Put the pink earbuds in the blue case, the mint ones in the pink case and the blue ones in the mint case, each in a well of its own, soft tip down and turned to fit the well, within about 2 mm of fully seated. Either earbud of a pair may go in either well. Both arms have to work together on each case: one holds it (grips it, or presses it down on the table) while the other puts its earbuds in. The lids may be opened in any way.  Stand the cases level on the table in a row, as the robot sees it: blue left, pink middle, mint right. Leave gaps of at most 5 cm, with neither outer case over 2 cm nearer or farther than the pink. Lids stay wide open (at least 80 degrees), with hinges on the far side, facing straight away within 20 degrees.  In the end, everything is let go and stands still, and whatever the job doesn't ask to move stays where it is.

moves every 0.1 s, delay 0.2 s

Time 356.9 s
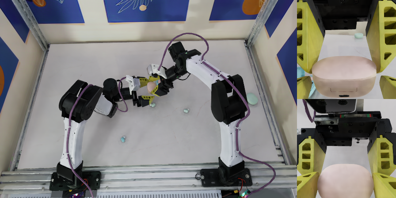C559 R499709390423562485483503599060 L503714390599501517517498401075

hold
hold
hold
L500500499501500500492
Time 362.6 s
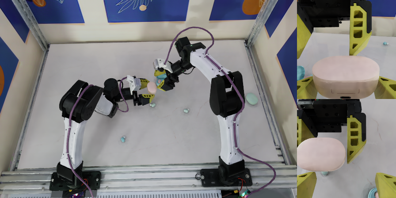C559 R505709399423563486484501599067 L503714391598501517517498402058

R481486491
R478488490
R482493490
R483494490 L500497501
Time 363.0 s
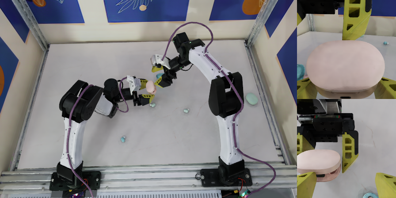C559 R501704400422562488484500599067 L503715391598502518518497402058

R483494491 L500497501
R488489496 L500497501
R492485499 L500497501
R496489499 L501498501
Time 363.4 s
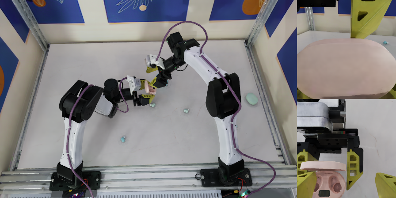C559 R495701397422561485482501598067 L503715391598502518518497402058

R498496497 L500498501
R500501495497501498500
R500502496498501498500
R500502496
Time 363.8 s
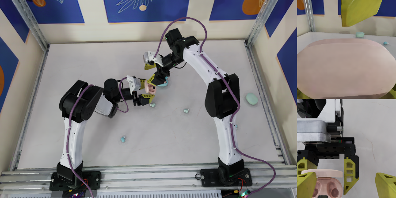C559 R494698398422561486483500599067 L503715391598501518518498402058

R500502496
R500502496
R501502497
R502502498
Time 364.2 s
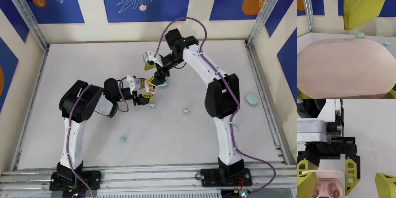C559 R494698398422561486483501599067 L503714391598501518518498402058

R502500499
R502499500
R502499500
R502499500
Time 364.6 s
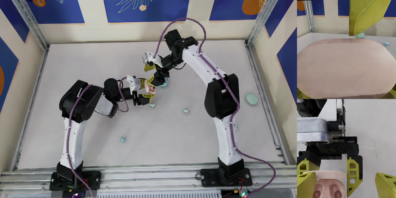C559 R494699397422561485483503599067 L503714391598501518518498402058

R502499500
R502499500
R502499500
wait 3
R511495502500500500470
R522492504500499500470
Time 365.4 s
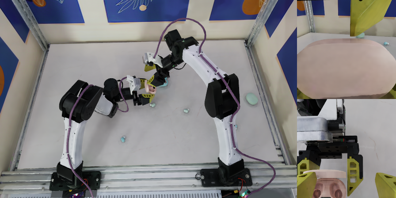C559 R494699397423562486484502599067 L503714391598501518518498402058

R525491504501501501485
R525488505503502502500
R519490502504505503500 L498496486500502500490
R512492498504506503500 L496491472500504500490
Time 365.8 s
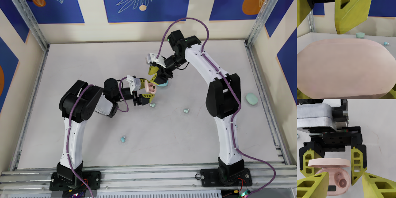C559 R501700397425564485486506599038 L503714391598501518518498402058

R505493499505509503500 L493488459500505500490
R499494505507511504500 L493484452501507500490
R497494509507510504500 L496486457502507500490
R496495511508511505500 L495490456501507500490
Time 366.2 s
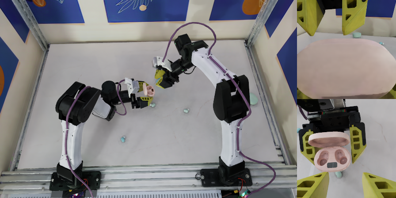C559 R506702392426566489493509599038 L501711383599502516516497401058

R494496511508512505500 L493493454501507500490
R494495508507511504500 L493495457500507500490
R491493509508512505500 L493494456501507500490
R490493509508513505500 L492493454501507500490
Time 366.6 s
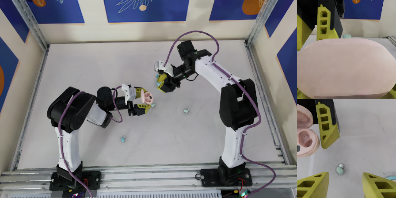C559 R507706390426567497504508600038 L499708371599501511512498401058

R491494508508512505500 L492496457500507500490
R491494509508514504500 L491496456501507500490
R491495509509515504500 L490498454501507500490
R491493509509514505500 L491500458500506500490
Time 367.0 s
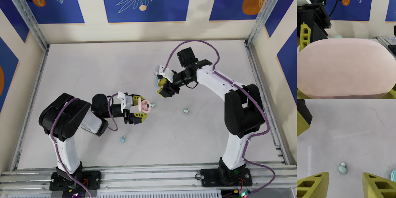C559 R507710387427568507516507598038 L496705360600501507507499400058

R491494508509516505500 L493499463500506500490
R491496509510520505500 L493500468500506500490
R492500505510523504500 L495502475499505501490
R492500506510526504500 L497503482499504501490
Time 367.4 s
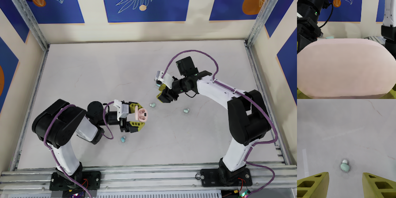C559 R508715383431570518530506595038 L493704350600500504504499400058

R492499508511528505500 L499504488499503501490
R493498510512530506500 L499506489498503501490
R493499512512530506500 L499506489498503501490
R492498515513530506500 L499506489498503501490
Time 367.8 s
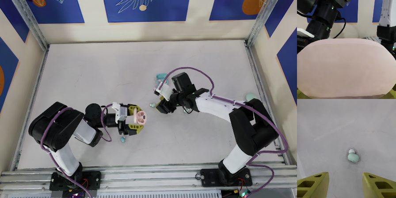C559 R508724375441574533551502586038 L493703348600500502502500400058

R492489520512523508500 L499506491
R490488525512517509500 L499503495
R489490528511513509500 L499502498
R487496524509509508500
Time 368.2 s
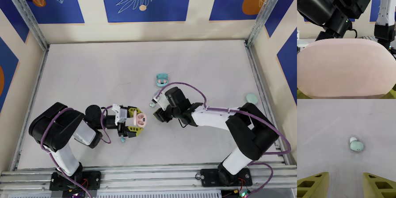C559 R508729374451573547567497574038 L493704346600500500500499400058

R486502519507506506500
R487500515506504505500
R487497515506503506500
R486496516506502506500 L500502501
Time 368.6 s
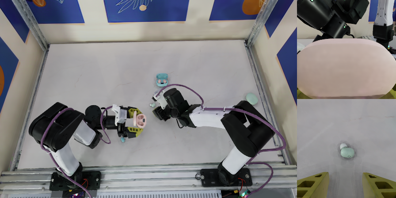C559 R508731377454572552572496569038 L492704345600500499499499400058

R486499516506502506500
R487500515505502505500
R486499516506501506500
R486495515506501506500
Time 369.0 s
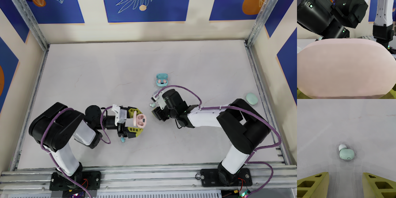C559 R507733378454571553573495569038 L492704345600500499499499400058

R487492514506501506500
R488490513506501506500
R488490513506501506500
R488491513506501506500
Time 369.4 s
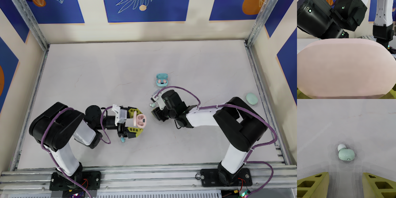C559 R507735378454571553573495569038 L492704345600501499499499400058

R488491512506501506500
R489491511505501505500
R491490509504500504500
R493490508504500504500
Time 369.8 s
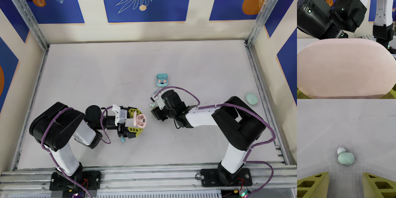C559 R506735379453569555573496568038 L493704345600501499499499400058

R494491507503500503500
R495493505
R497496503
R499498502
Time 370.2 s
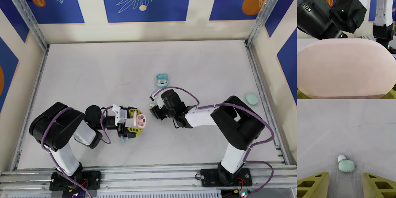C559 R504733381451566557573496568038 L493704345600501499499499400058

hold
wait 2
R500505501499501499500
R498508502499503499500
R499508502
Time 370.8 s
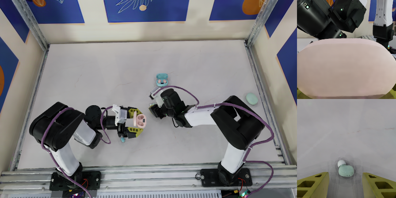C559 R503732382451566557573496568038 L493704345600501499499499400058

R499507502
R498505504501503500500
R497504505501503501500
R497505505501504501500
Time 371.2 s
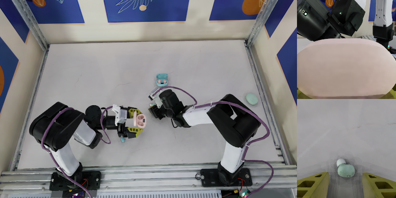C559 R503735382453567557575496566038 L493704345600501499499499400058

R497505505501504501500
R497503504502503501500
R498500503
R499500501
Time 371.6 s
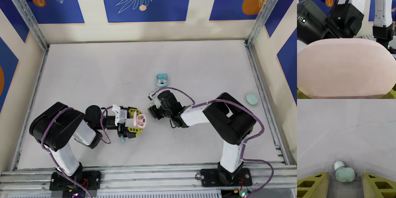C559 R502738383455567559577496564038 L493704345600501499499499400058

hold
hold
hold
hold
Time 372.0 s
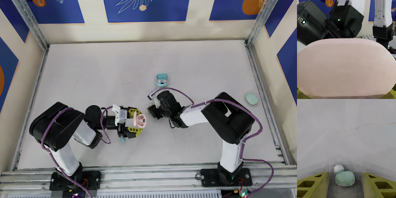C559 R502737384455566560577496563038 L493704345600501499499499400058

R501501499500501499495
R501501499499501499495
R501501499499500499495
R501501499499500499495
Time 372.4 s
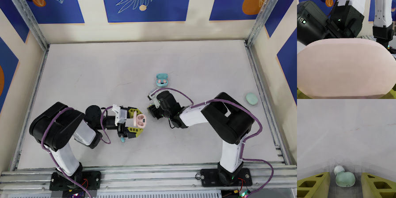C559 R502737384455566561578495563034 L493704345600501499499499400058

R502501499499500499495
R502501499499500499495
R501501499499500499495
R501501499499500499495
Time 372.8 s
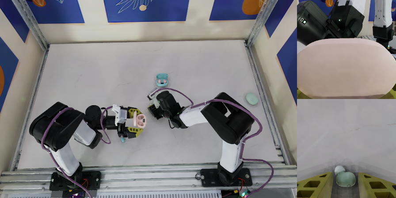C559 R502737384455566561578495563027 L493704345600501499499499400058

R501501500499500500495
R501500500500500500495
R501500500500500500495
R501500500500500500495
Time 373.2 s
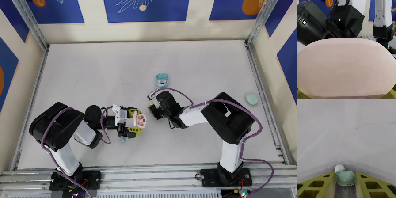C559 R502737384455566560578495563021 L493704345600501499499499400058

R501500500500500500495
R501500500500500500495
R501500500500500500508
hold
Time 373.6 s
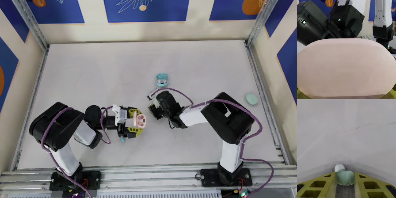C559 R502737384455566560578495563020 L493704345600501499499499400058

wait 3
R500487499
R500474499
R501461497502494496500
R501449496506489493500
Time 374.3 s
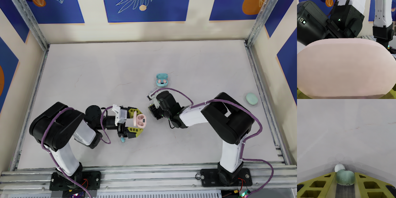C559 R502737383456567559578495563020 L493704345600501499499499400058

R501452493508483490500
R503462488508480486500
R505473484508477484500
R506476482508476483500
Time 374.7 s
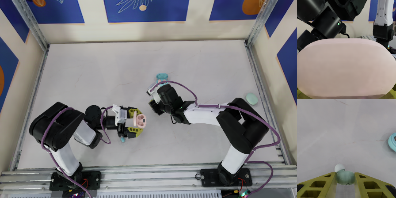C559 R502722383454566560570486570020 L493704345600501499499499400058

R506473481509475484500
R506469483510475485500
R507467482511475486500
R508469481511475486500
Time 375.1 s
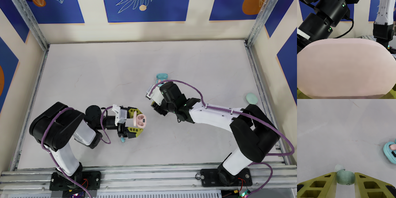C559 R505716377453569555551470581020 L493704345600501499499499400058

R508472478511474487500
R507474477511474487500
R505475477511474487500
R503475477512474488500
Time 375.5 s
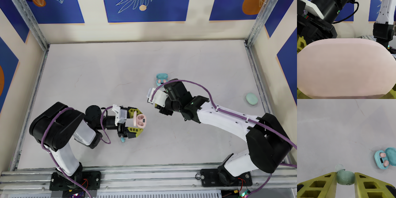C559 R507708372451570551527457586020 L493704345600501499499499400058

R499475476512474488500
R498476475512473488500
R494477474512473489500
R492478472512472489500
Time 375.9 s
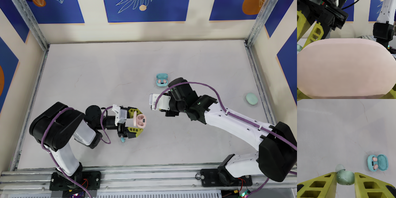C559 R509702367449572548503446584020 L493704345600501499499499400058

R491480472511473489500
R490480473511473489500
R489481473512473489500
R488482472512473490500
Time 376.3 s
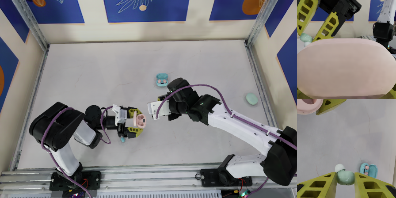C559 R507697361447573543476439575020 L493704345600501499499499400058

R489482472512473490500
R490481473512474490500
R491481473513474491500
R492482473513474491500
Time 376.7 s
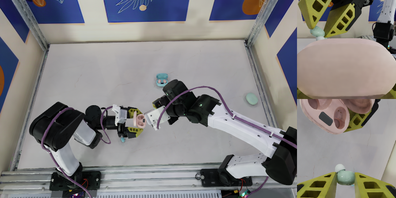C559 R503693354445575537453435560020 L493704345600501499499499400058

R495484473514475491500
R495484474514475491500
R492490478512479493500
R490495484510483494500
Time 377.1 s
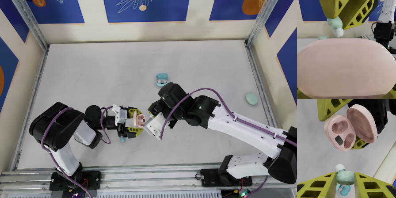C559 R500690347443576532435435538020 L493704345600501499499499400058

R489500488508488496500
R491501492506491497500
R491504496504494498500
R491505499503496499500
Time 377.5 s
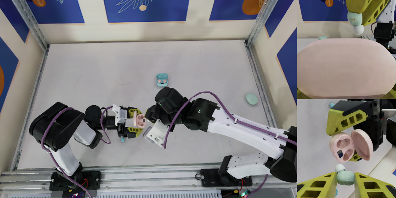C559 R497689342442576529427436524020 L493704345600501499499499400058

R489505500502497499500
R488505500502498500500
R487505500
R488503500502498502500
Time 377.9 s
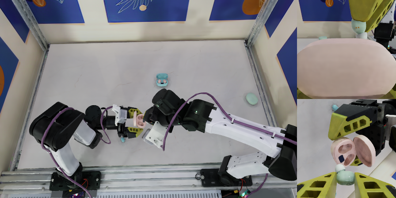C559 R496692342444578529425438523020 L493704345600501499499499400058

R490502500502498502500
R492502500
R494502499
R495503499
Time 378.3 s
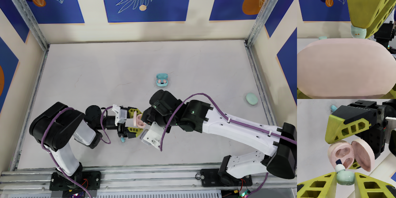C559 R494692342443577529426436522020 L493704345600501499499499400058

R495503498
R495503498
R496503499
R498504499
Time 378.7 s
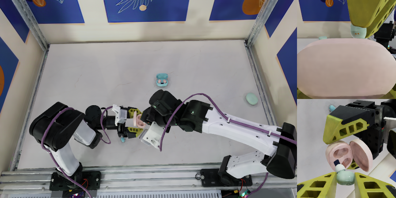C559 R493692342442576529426436521020 L493704345600501499499499400058

R500504500
R501503499
hold
hold
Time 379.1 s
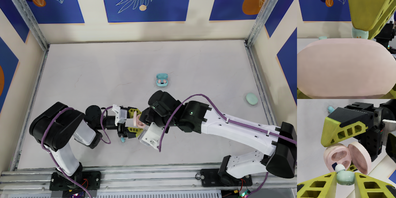C559 R492692342442576529426436520020 L493704345600501499499499400058

hold
R498504500499502500500
R496506500
R495508500499504501500
R496506501498505501500
R496505501498505502500
R496504502499504502500
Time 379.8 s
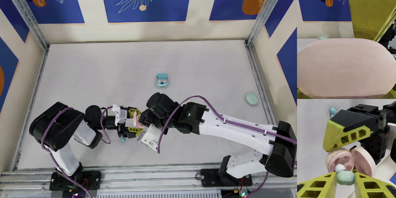C559 R492695341443577529425437520020 L493704345600501499499499400058

R497505502499503502500
R498503502499503501500
R498500501498503501500
R499499501498503501500
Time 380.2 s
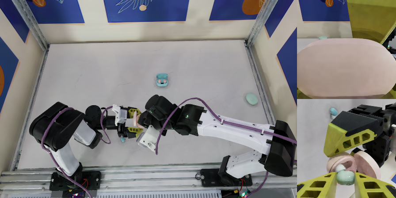C559 R491697342443576530426436521020 L493704345600501499499499400058

R499498501498502502500
R499498501499502502500
R499498501
hold
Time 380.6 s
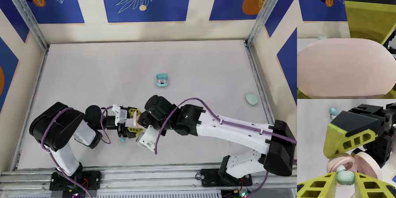C559 R491697342443576530426436522020 L493704345600501499499499400058

hold
hold
R500499500500500500514
R501499500500500500506
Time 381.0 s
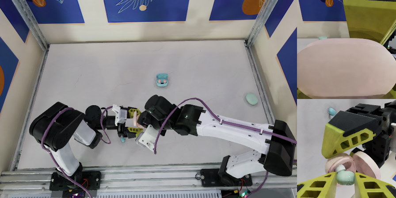C559 R490697342443576531427436523020 L493704345600501499499499400058

hold
hold
hold
hold
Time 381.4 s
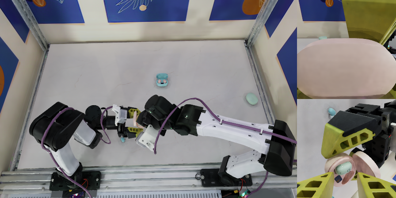C559 R490697342443576531427436523026 L493704345600501499499499400058

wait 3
R507489500
R514479500
R522473500500502501500
R527468501500503503500
R526476503499509507500 L489500509500493500490
R524488504498513509500 L478500519500487500490
